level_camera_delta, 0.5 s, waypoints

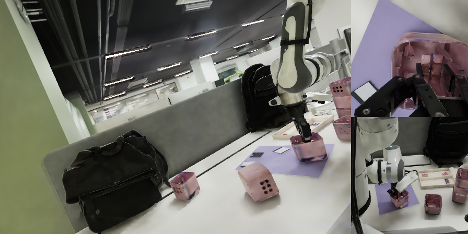R 436 328 683, 0 100 -1, -40 -1 -92, 28. Camera 399, -3 7 100, 93 36 0

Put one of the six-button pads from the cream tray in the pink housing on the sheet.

R501517503500503499472
